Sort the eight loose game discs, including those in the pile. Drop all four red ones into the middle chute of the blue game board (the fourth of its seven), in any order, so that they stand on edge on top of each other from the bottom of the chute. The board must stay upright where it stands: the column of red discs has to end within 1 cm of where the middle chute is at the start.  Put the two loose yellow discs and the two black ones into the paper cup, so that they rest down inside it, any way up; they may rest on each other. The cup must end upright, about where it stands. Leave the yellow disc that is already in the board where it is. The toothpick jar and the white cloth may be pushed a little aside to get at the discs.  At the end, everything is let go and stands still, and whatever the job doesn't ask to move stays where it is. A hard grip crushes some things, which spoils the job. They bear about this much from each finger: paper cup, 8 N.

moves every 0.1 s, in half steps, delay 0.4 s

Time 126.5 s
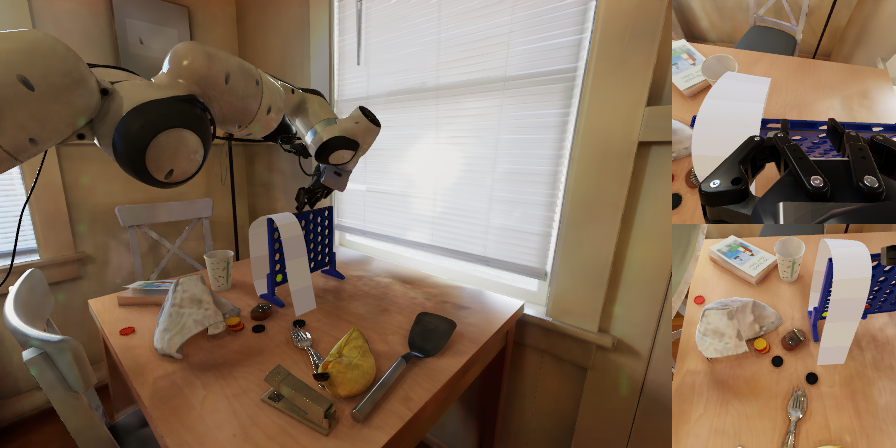C513 R480544491451570552565490575052e439491361

R478512438528462464500
R473518435528462464500
R470520434528460464500
R469522432528460464500
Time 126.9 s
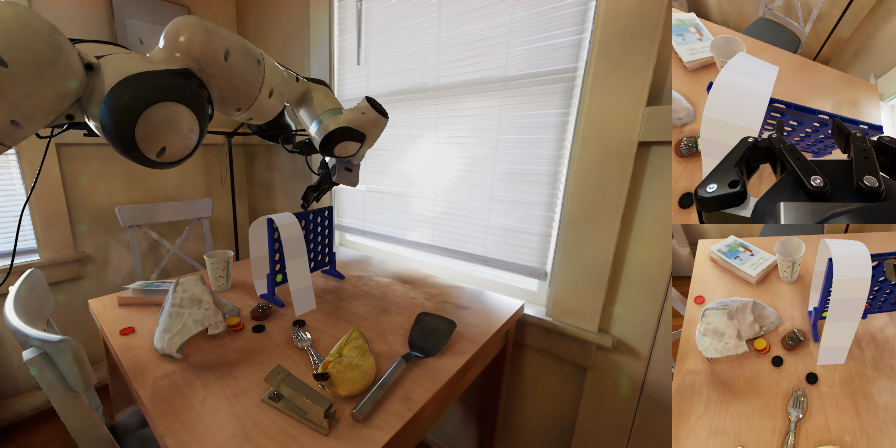C513 R484540485452571553551473582057e440485356

R469522432528460464500
R469522432530462463500
R469524432530462463500
R467526431530462463500
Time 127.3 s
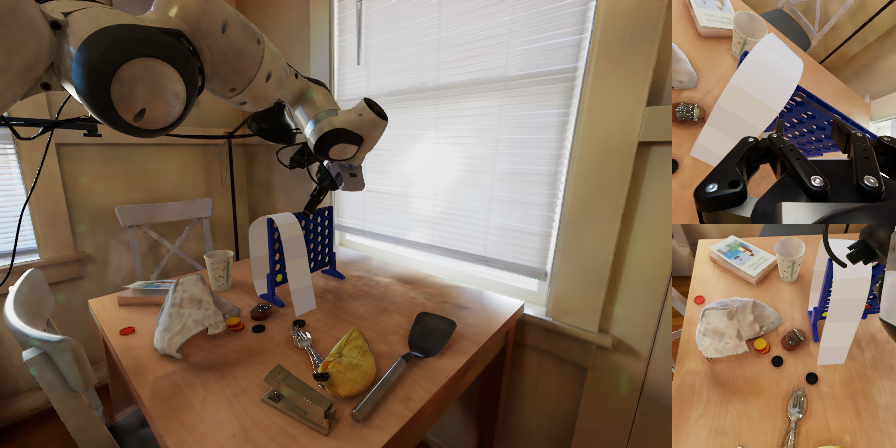C513 R483543477454571553529455585057e441476348

R467528431528460464500
R465530431527460462500
R466532435529462461500
R465534438529462461500
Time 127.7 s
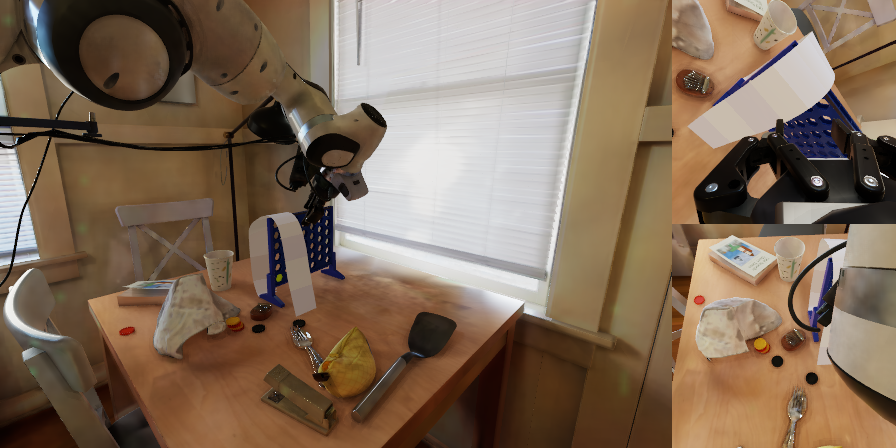C513 R482546469454571554504441581057e441470341

R465536438529462461500
R465536438527462460500
R464538440527462460500
R464538440527462460500
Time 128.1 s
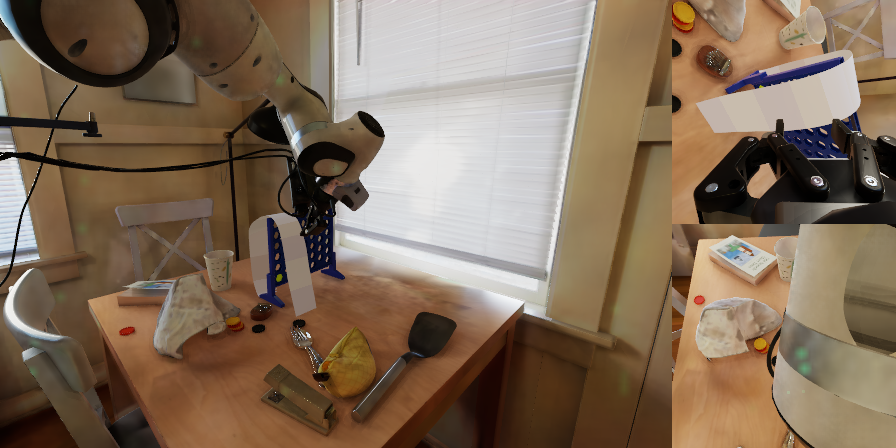C513 R480551461455570555478432570057e442466334

R462540443527460460500
R462542443526460458500
R463544445526462458500
R463546445526462458500
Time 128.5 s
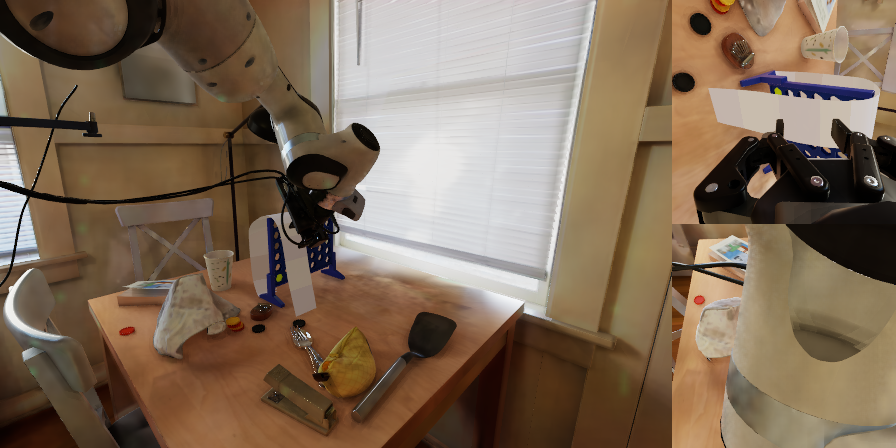C513 R477557454455570556455429554057e442464328

R461548445526460458500
R462550447526460456500
R463554451526460456500
R462556455526460456500
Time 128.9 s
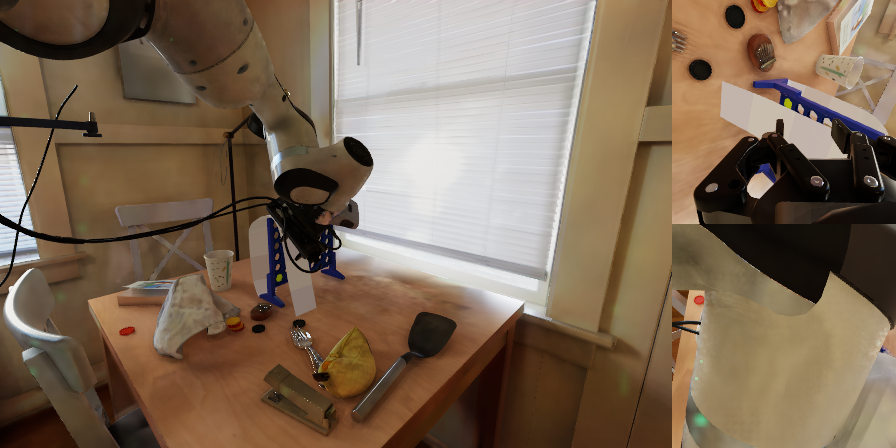C513 R474563448456570556437431536057e443463324

R463558457526458456500
R464560461528458457500
R465558465528458457500
R466558467528460457500
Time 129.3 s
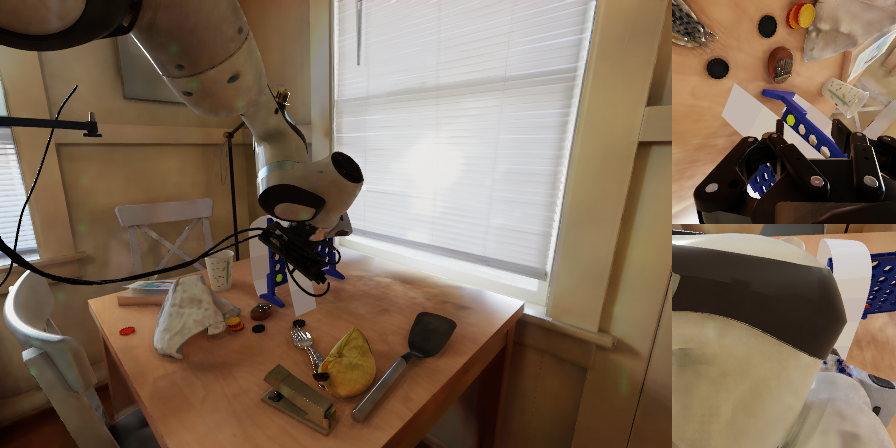C513 R470570441457571557420442512057e444463318

R467556469530460457500
R465554471530460457500
R467556475530460457500
R468556479531462458500
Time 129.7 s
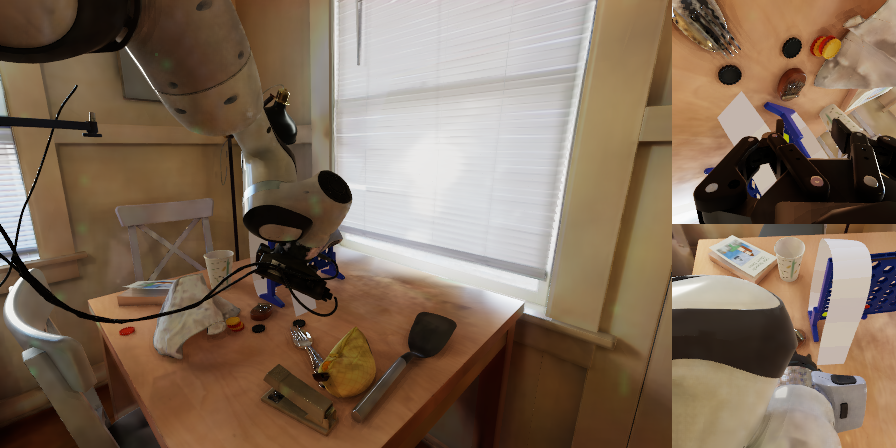C513 R466579435459571557410457489057e446465314

R473540488525470467500
R475534495520478472500
R480530502516484478500
R482528504512486479500
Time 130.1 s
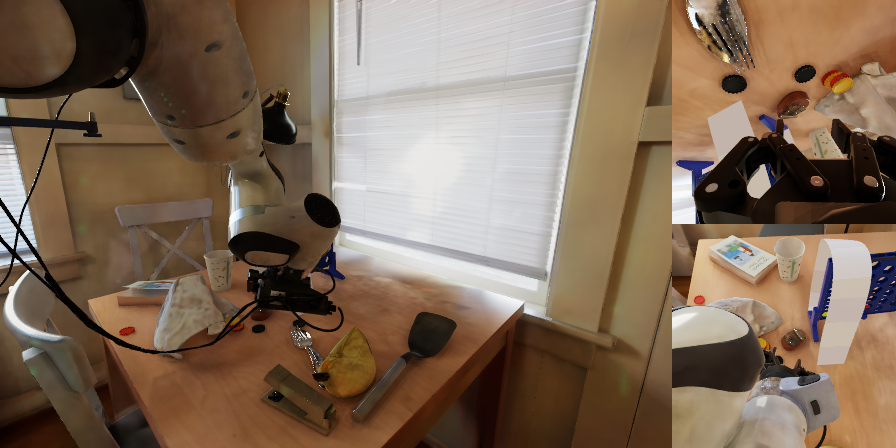C513 R463587431460572557408474470057e450470310

R484526501511488482500
R487526500509490482500
R489526499507490483500
R487524500507490483500
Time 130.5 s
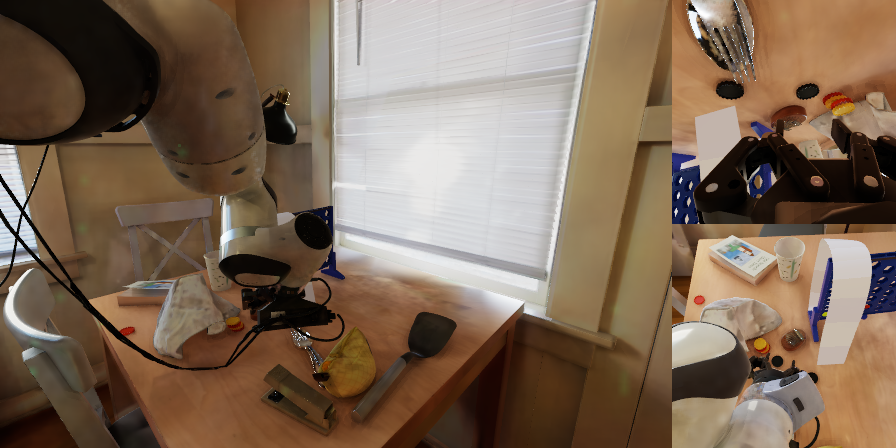C513 R460594429461571559411487457057e454476307

R487524500507490483500
R488522502507492483500
R490516501506492485500
R492510501505494488500
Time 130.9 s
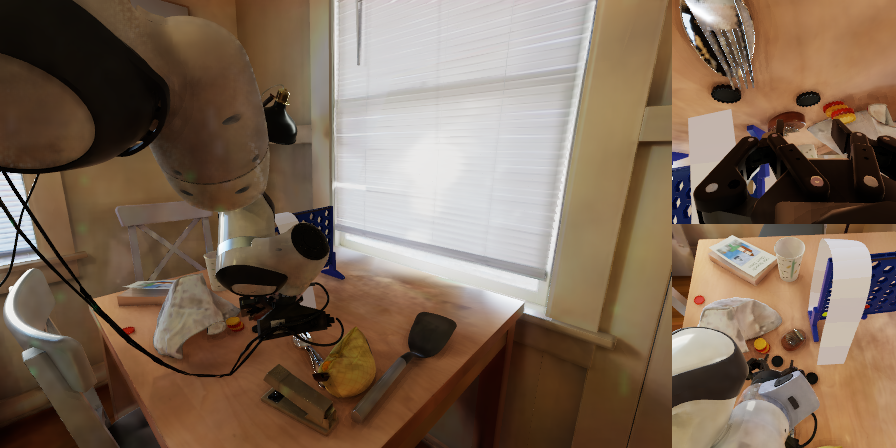C513 R459597430462570560412491454057e456479307

R494506500505496488500
R496502501503496489500
R496502501503496489500
R496502499503496489500
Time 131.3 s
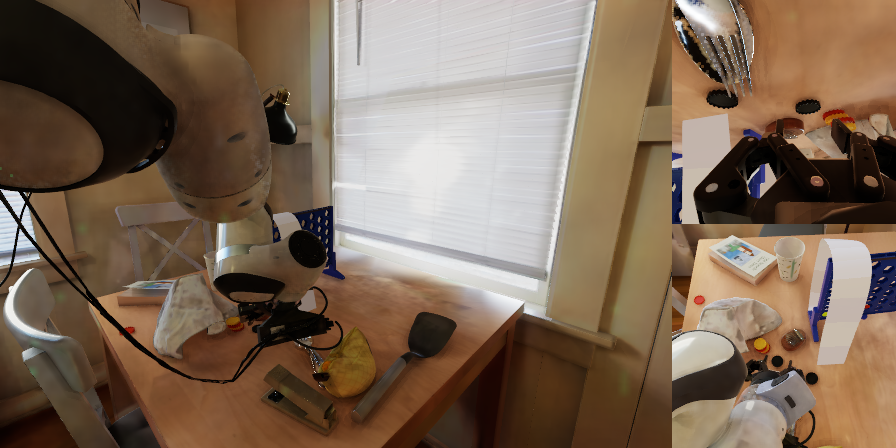C513 R458601430462570561413494451057e457482307

R496502499503496489500
R493502498502498493500
R495500497
R497498497
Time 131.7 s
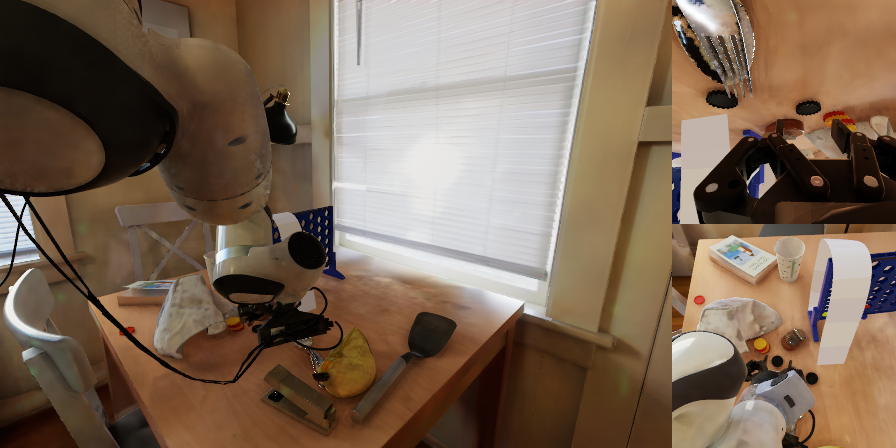C513 R458601430462570561413496451057e457482307

R501496497
R502496499
R502496499
R502496499
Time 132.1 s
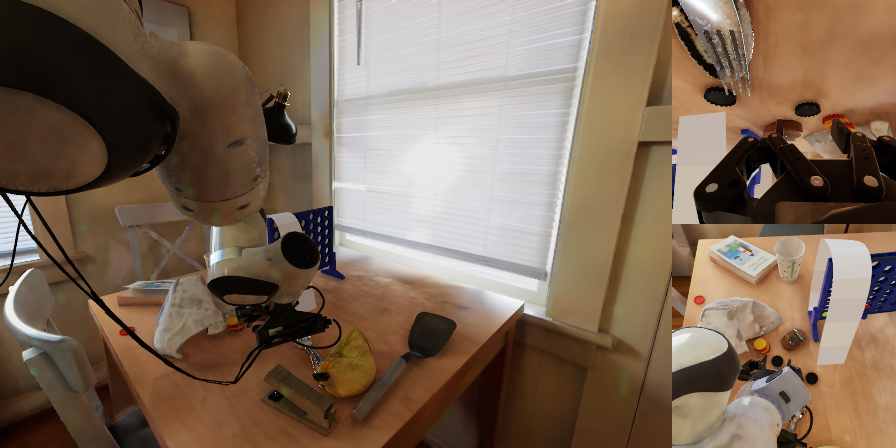C513 R457602430464571561414500449057e457482307

R500502500
R499508503
R497514505
R494520506
R492524507
R492526507
R492524509
R495522510
R499518509
R501516508
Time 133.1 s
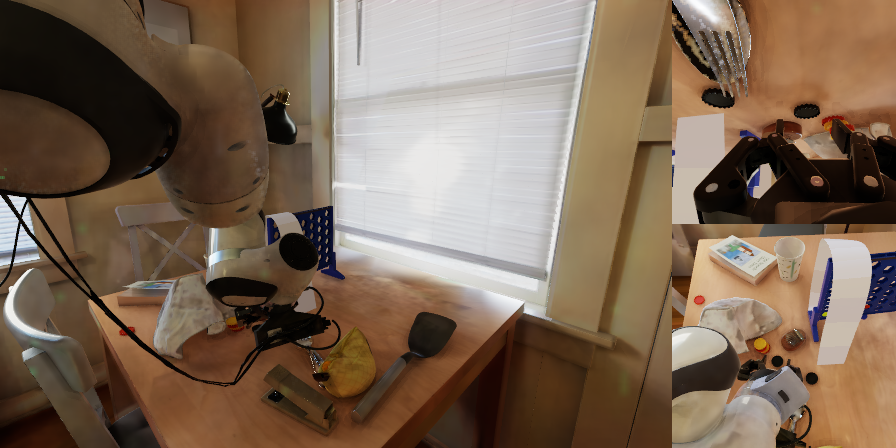C513 R457603430464571561414500450057e457483308

R502514508
R502514508
R502512508
R502512508
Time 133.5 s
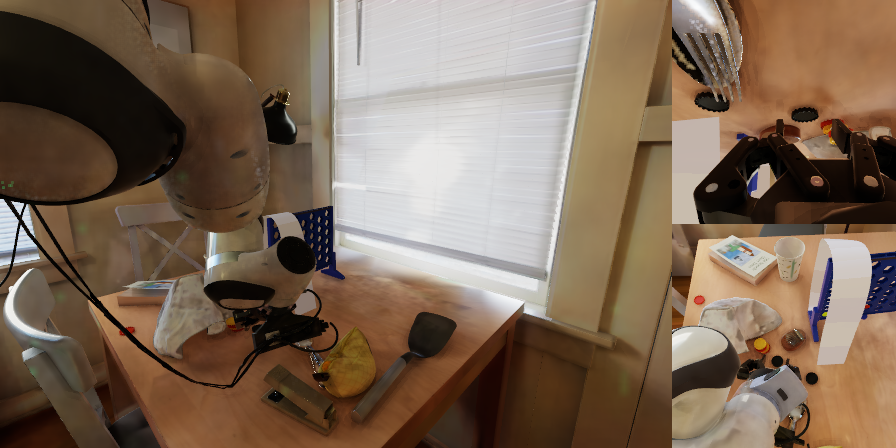C513 R456604430464571561414500449057e458484308

R502508508
R504504505
hold
hold
hold
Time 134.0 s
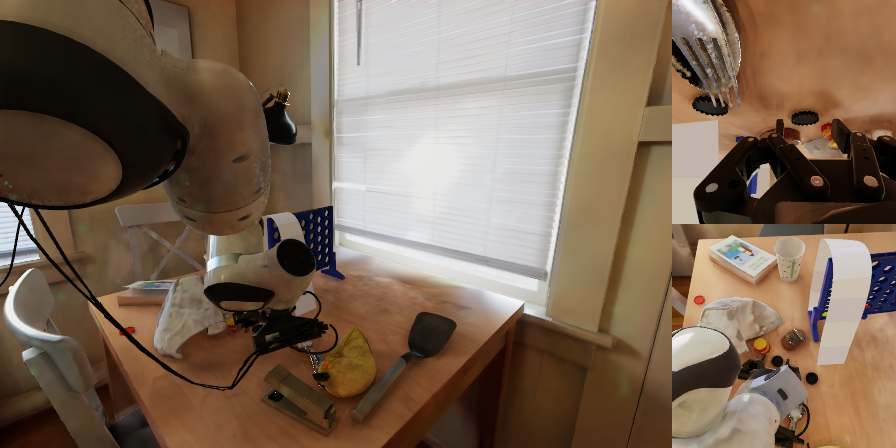C513 R456605431464571561414500449057e458485309

hold
hold
hold
hold
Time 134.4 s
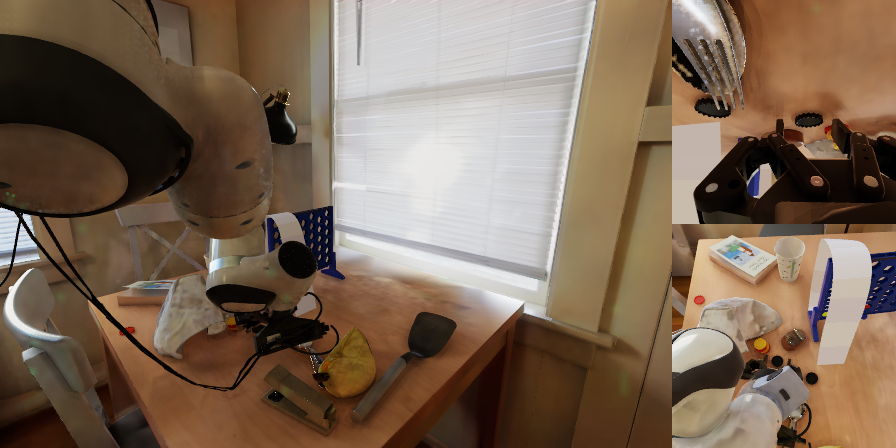C513 R456606431464570561414500450057e459486309

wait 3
R497498499500500500460
R497498499500500500460
R497498497500500500460
R497498499500500500460
R497498499500500500467
R497498497500500500470
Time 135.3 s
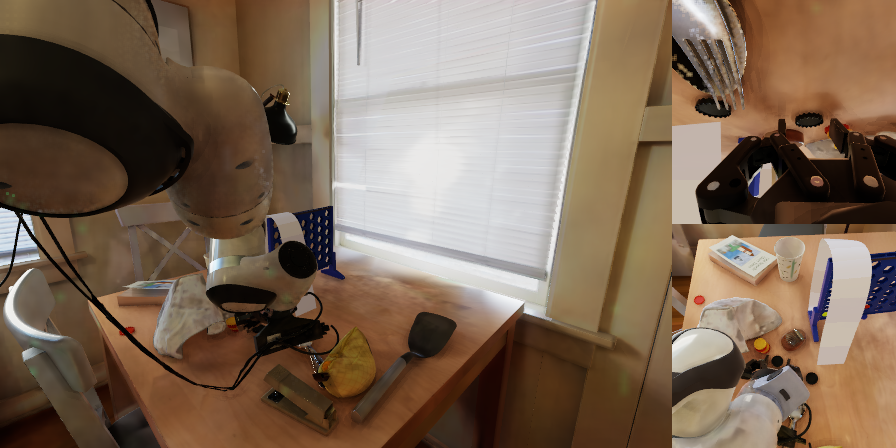C513 R456606431464570561414500450048e459486309

R497498497500500500470
R497498499500500500470
hold
hold
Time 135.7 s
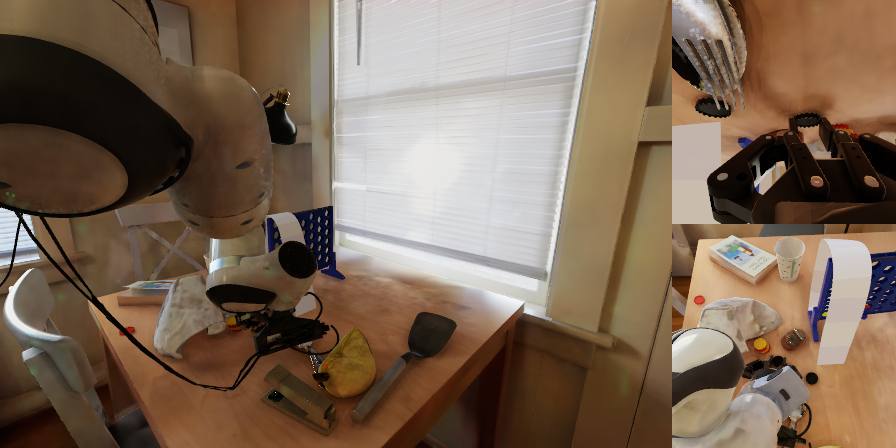C513 R456606431464570561414500450030e459485309

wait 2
R497472503497498497490
R494444506496496495490
R478416528491488486490
R462396544482480478490
R442398561474474473490
R430402575469470468490
R432416577470472468490
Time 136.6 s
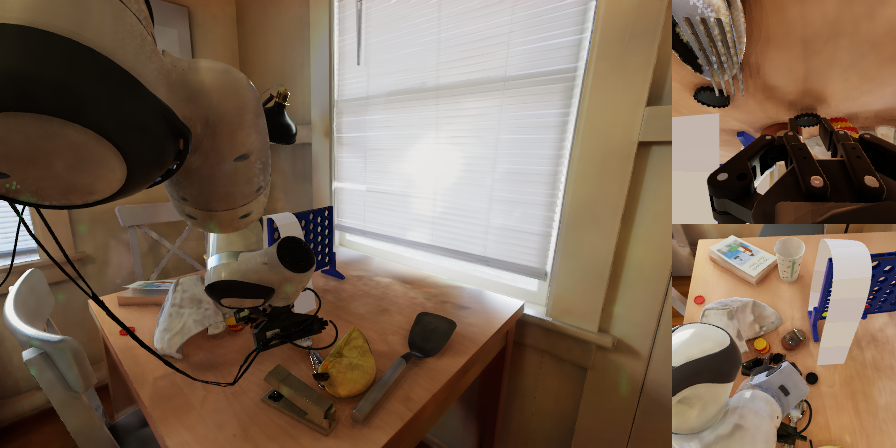C513 R455602433464571561414502448030e457483311

R446430572473474469490
R460442566476478472490
R485462543481486481490
R486468547482488483490
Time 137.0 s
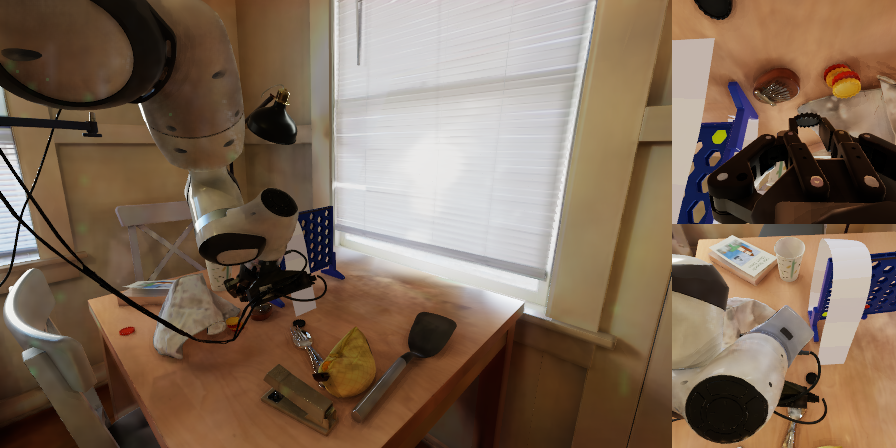C513 R446589442466578552423508437030e447468321

R481470552482486483490
R470466564482484483490
R474468557485488486490
R470466562485488486490
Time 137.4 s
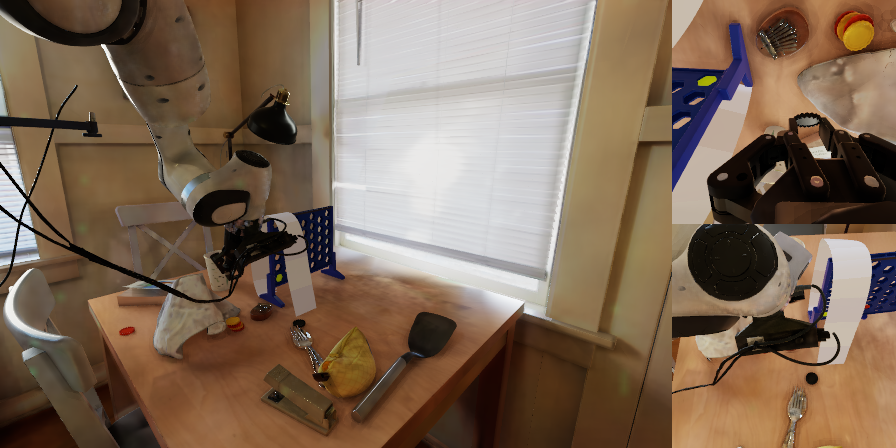C513 R437580452472587540433512427030e433458334

R469468565484486484490
R463468573481484481490
R473476559485490486490
R471478566485488486490
